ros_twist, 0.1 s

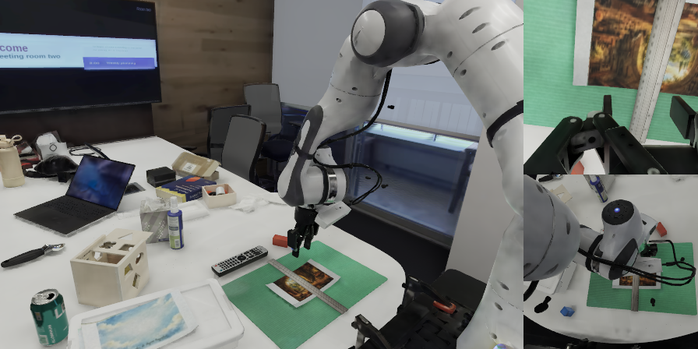R 551 -116 91, 7 -1 -100, -12 99 -2, 57. Camera -35 570 662, 71 -62 -34, -65 -76 2

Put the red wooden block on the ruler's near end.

twist: {linear: {x: 0.116, y: -0.081, z: 0.009}, angular: {x: 0.01, y: -0.12, z: 0.41}}
gripper: {position: 0.065}
